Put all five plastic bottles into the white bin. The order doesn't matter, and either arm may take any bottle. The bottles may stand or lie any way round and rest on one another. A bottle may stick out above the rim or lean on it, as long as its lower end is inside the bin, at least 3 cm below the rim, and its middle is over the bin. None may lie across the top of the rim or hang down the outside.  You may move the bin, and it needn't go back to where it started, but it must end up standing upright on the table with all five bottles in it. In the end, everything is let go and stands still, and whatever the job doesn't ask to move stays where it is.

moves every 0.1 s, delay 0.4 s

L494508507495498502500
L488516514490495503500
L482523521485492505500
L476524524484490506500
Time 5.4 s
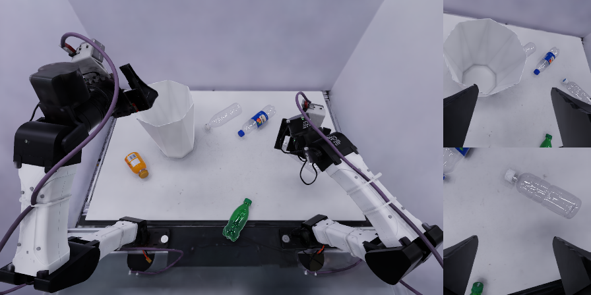C559 R566657347522570567595499469094 L447598352523530593592463489093

L474525523483490507491
L472526520483490507491
L471521517485490507475
L471521517485490508481
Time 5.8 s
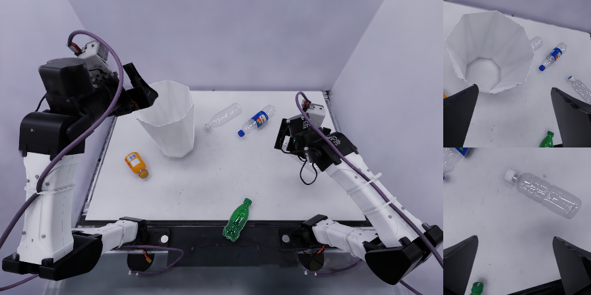C559 R566657347522570567595499469094 L445603357519540590593464497093

L470524518484491508471
L470525518483491508483
L476517510488493506489
L478515507489494506500
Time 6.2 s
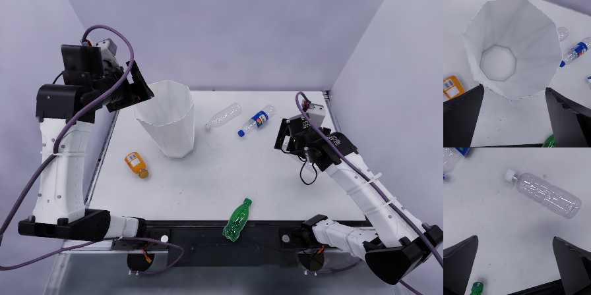C559 R566657347522570567595499469094 L439613365508558581595470512073

L480512504491494505500
L479508507493494505500
L483508505494495504500
L485508504494496504500
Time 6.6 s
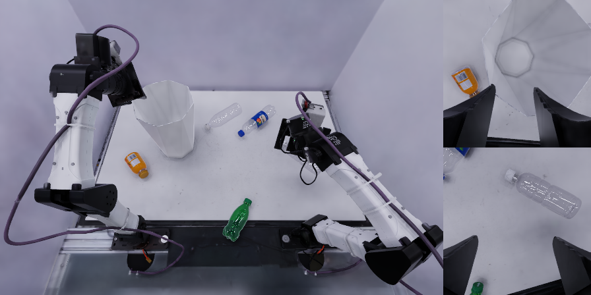C559 R566657347522570567595499469094 L432621373499571570595478524050

L486504503495496504500
L485502503497496504500
L485503503497496504500
L486504501496496503500
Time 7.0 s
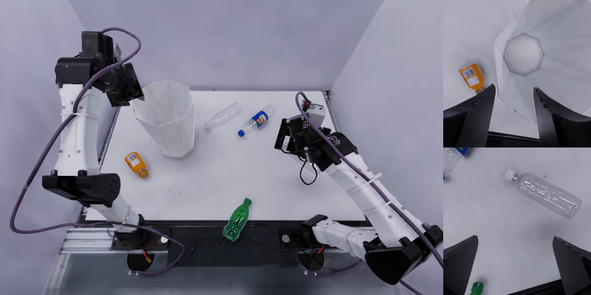C559 R566657347522570567595499469094 L429626375494577564594483529050

L487503502496497503500
L487503503497497503500
L488503502497497503500
L489500500498497503500
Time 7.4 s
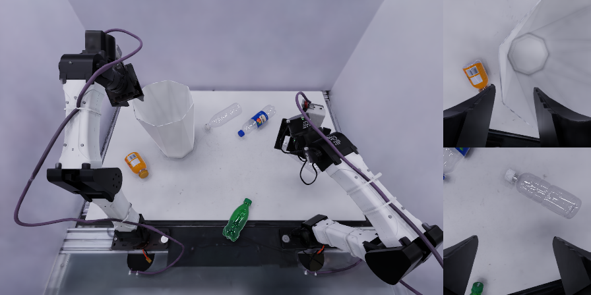C559 R566657347522570567595499469094 L427628377491579560594486532050

L491498499499498502500
L491497499
L492496498
L492496498
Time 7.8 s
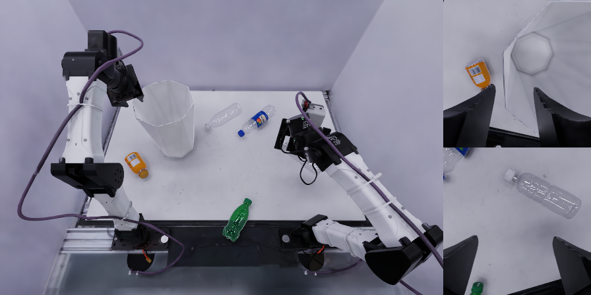C559 R566657347522570567595499469094 L426630378489581557593489534050

L493495499
L494496499
L495498499
L498501499
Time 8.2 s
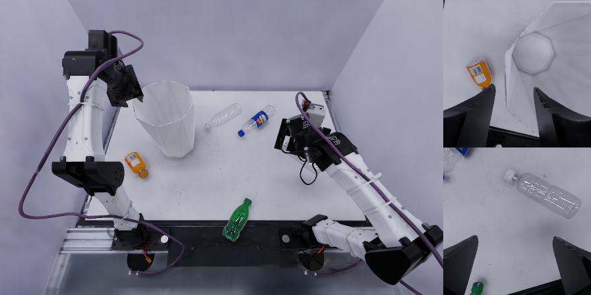C559 R566657347522570567595499469094 L425630378488582556593489535050

hold
hold
hold
L500514500
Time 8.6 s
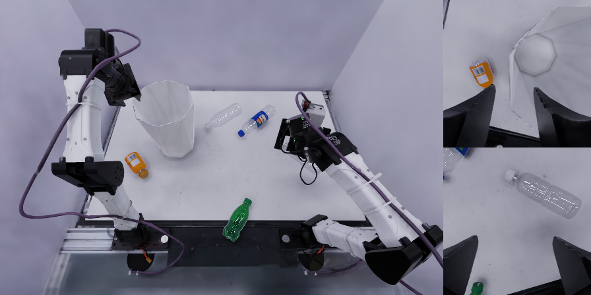C559 R566657347522570567595499469094 L424629378487581557593490536050

L500528500
L500535500
L500525505507500500500
L500510511512500500500
L500503512512500500500
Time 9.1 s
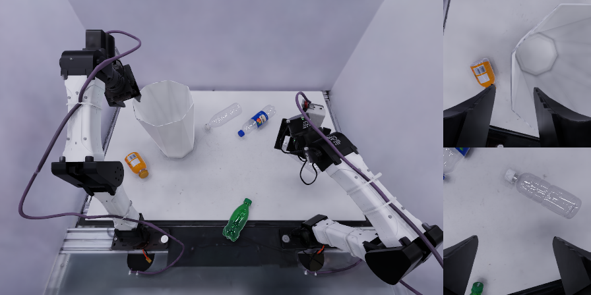C559 R566657347522570567595499469094 L423633378487583554593492536050

L500495512511500500460
L500492510509500500460
L500491507508500500462
L500491504507500500488
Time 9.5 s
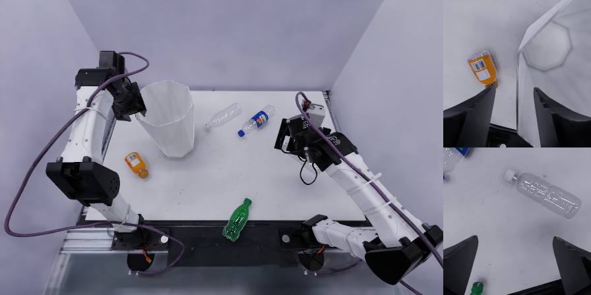C559 R566657347522570567595499469094 L423646375487586549593494536050

L500492502506500500495
L500492502505500500500
L500492503505500500500
L500492503504500500500
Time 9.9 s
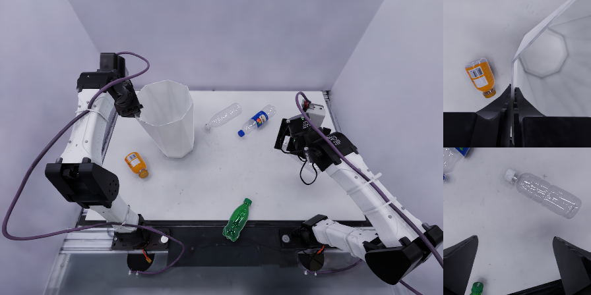C559 R566657347522570567595499469094 L423646378487584553593492536004

L502487503504501500498
L504481502504501500498
L509477501504504499498
L514472499503507499498
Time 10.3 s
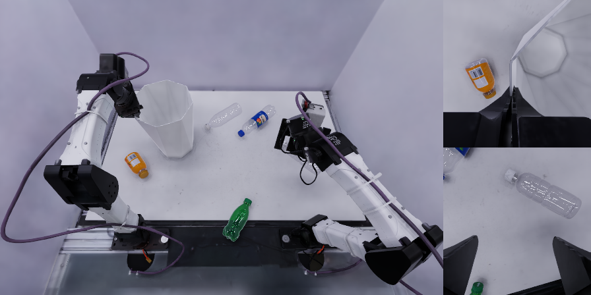C559 R566657347522570567595499469094 L423646377487583554593492536002

L522478495502511498498
L528487491500514498498
L537496488498517497498
L543497484498520496498
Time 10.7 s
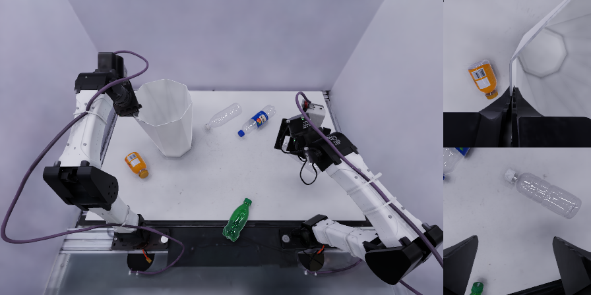C559 R566657347522570567595499469094 L423644377485582556593493535002

L547497482499522496498
L549497480499523496498
L551498481499524496498
L553498482499525496498
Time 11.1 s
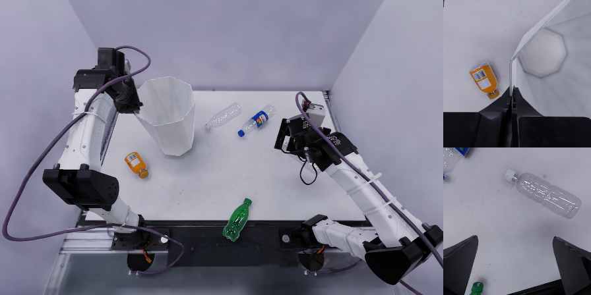C559 R566657347522570567595499469094 L427640376489581558597495525002

L553500482498524496498
L554500482498524496498
L552499482498523495498
L551499481498523495498
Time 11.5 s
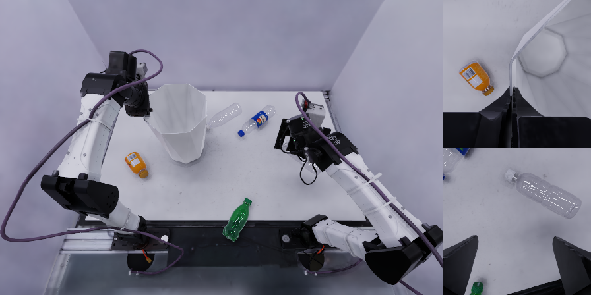C559 R566657347522570567595499469094 L438639372501581559600495506002

L547499481498521495498
L543499482498519496498
L533499485498514496498
L528502488498511496498
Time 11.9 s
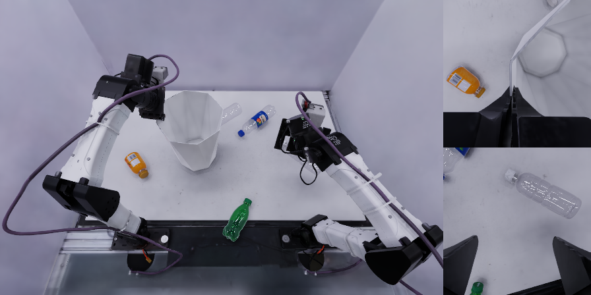C559 R566657347522570567595499469094 L452639368513581557599495484002

L524505489497509496498
L523507490497509496498
L521504492498508495498
L520503494499507495498
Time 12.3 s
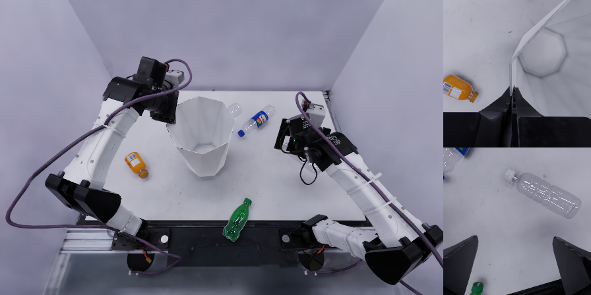C559 R566657347522570567595499469094 L462639365522581554595495469002

L518503495500506494498
L518504495500506494498
L518504494500506494498
L518502495500505494498
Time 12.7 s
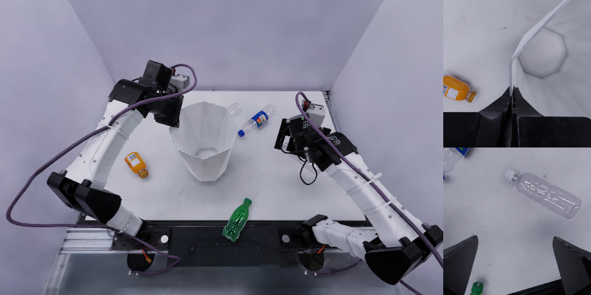C559 R566657347522570567595499469094 L463642363523583551594495465002

L518500496500505494498
L516500496500504495498
L515500496499504495533
L514500496499504495533
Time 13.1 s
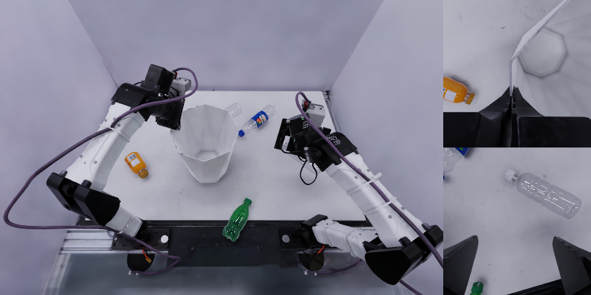C559 R566657347522570567595499469094 L464645363524583551593495464002

L514501496498504496528
L512504494496504497500
L510506493495503498500
L508507494495503499500
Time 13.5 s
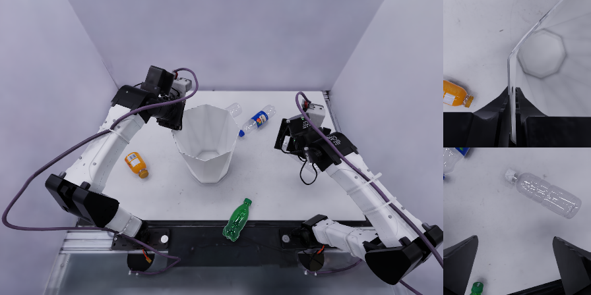C559 R566657347522570567595499469094 L465644363526581553593494463020

L505507495496501500500
L504506496496501500500
L503506496496501500500
L501506497496500501500
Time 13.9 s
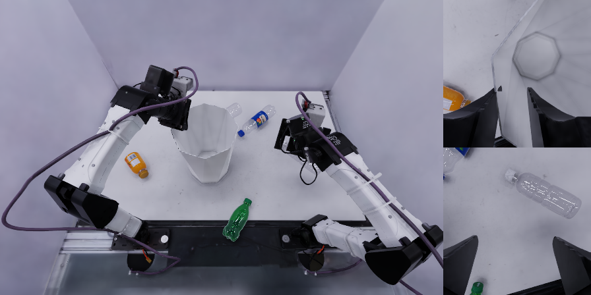C559 R566657347522570567595499469094 L467643363530580553592492461035

L500505498
L499502499
L499498500
L498497501
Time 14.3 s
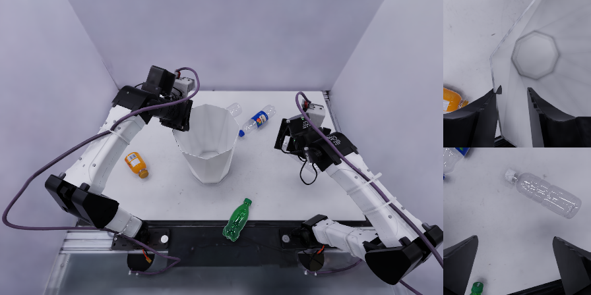C559 R566657347522570567595499469094 L468644362531580551591491460035

L499496502
L499496502
L499496503
L499497503
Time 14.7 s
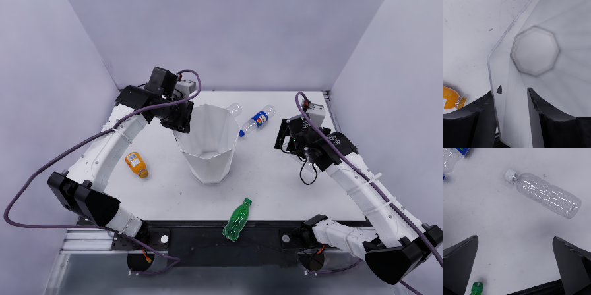C559 R566657347522570567595499469094 L468646361530582548591490460035

L499497502
L499497502
L499498502
L499499502
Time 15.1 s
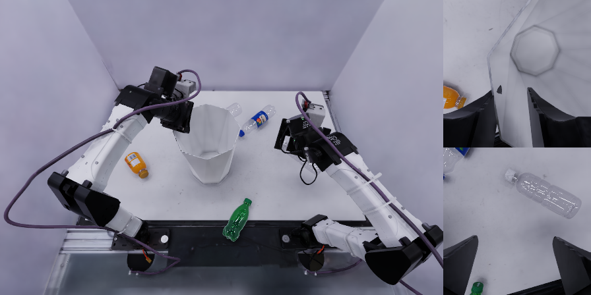C559 R566657347522570567595499469094 L468646361530582548591490460035

hold
hold
hold
L494497503
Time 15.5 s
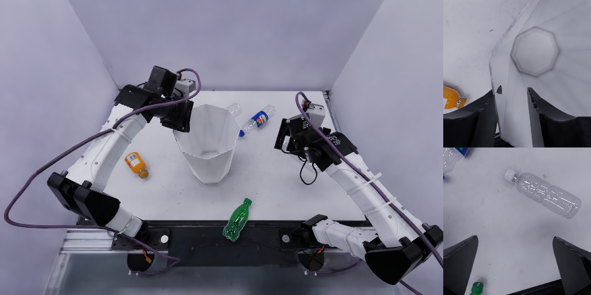C559 R566657347522570567595499469094 L468645361530582549591490460035

L489493505
L486477506
L482465507
L476464499503495501500
L469471487506489502500
L459490477506483504500
L451496477509478505500
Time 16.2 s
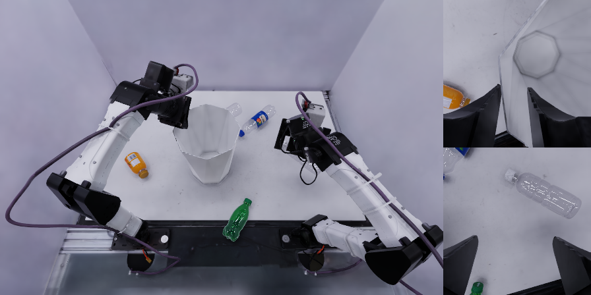C559 R566657347522570567595499470094 L467639364530580552592491461035

L449508483510475506500
L453518492511474507500
L461529499511475507506
L465535502511476507506
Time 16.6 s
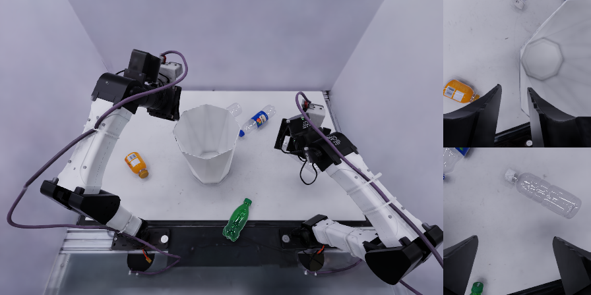C559 R566657347522570567595499470094 L460631362525577559595495468035

L469536502512477506514
L472533501513477506510
L473531500514478505516
L475531499515479505510
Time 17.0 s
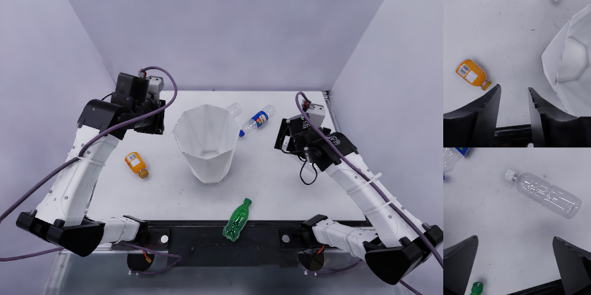C559 R566657347522570567595499470094 L447637355505573568599504489038

L474533498514479506516
L474533497514479506510
L473533497515479506511
L473534496515479506505
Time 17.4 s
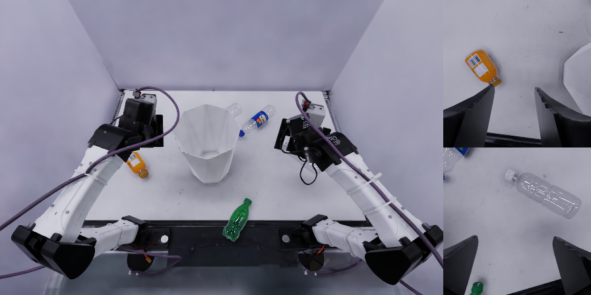C559 R566657347522570567595499470094 L439650352486568572599511508056

L473534494515479506500
L474532494515479506500
L480521498512484504500
L481519497512485504500
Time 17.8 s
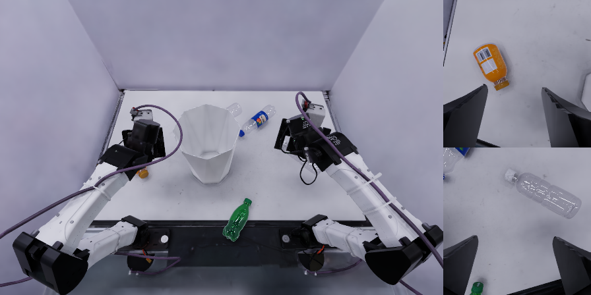C559 R566657347522570567595499470094 L433663349470561573595517526071

L483517497511486504500
L483523494510486505500
L486518494507489504500
L487515495507489504500
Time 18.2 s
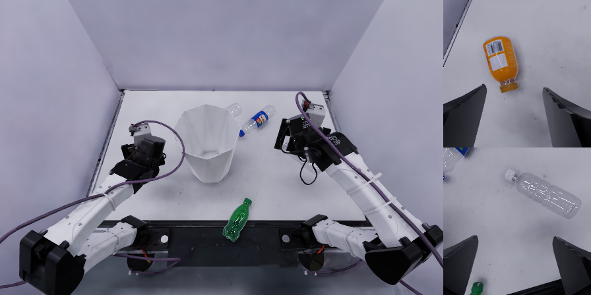C559 R566657347522570567595499470094 L427673347454551573589519542072

L488513495506490504500
L488516494505491505500
L488517492503492505500
L489515493503492505500
